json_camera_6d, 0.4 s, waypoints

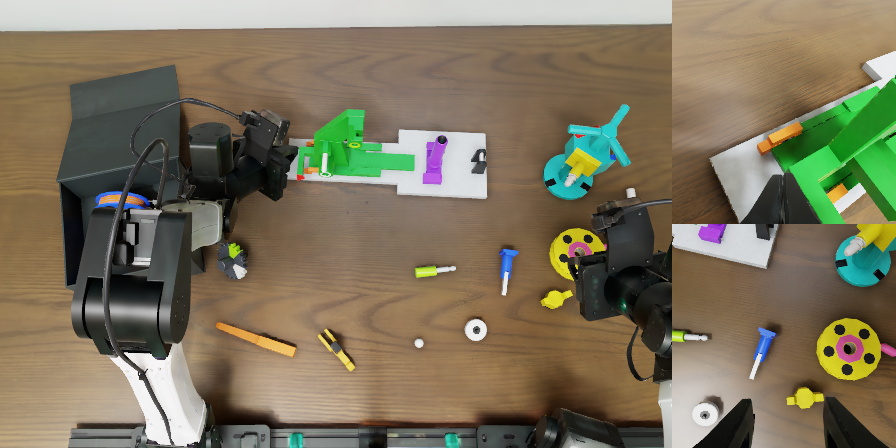R 321 49 723, -10 -26 96, 98 -19 5, 33. L -73 -120 945, 61 -43 66, 78 49 -40, 0. Camera 915, -2 -33 -94
{"right": {"position": [0.321, 0.049, 0.723], "rotation": [-0.167, -0.947, -0.274, 0.981, -0.188, 0.051], "gripper": 0.033}, "left": {"position": [-0.073, -0.120, 0.945], "rotation": [0.147, -0.757, -0.636, 0.775, 0.488, -0.401], "gripper": 0.000}}

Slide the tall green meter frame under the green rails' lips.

{"right": {"position": [0.321, 0.049, 0.723], "rotation": [-0.163, -0.948, -0.273, 0.982, -0.183, 0.049], "gripper": 0.034}, "left": {"position": [-0.054, -0.111, 0.946], "rotation": [0.140, -0.770, -0.622, 0.779, 0.473, -0.411], "gripper": 0.000}}
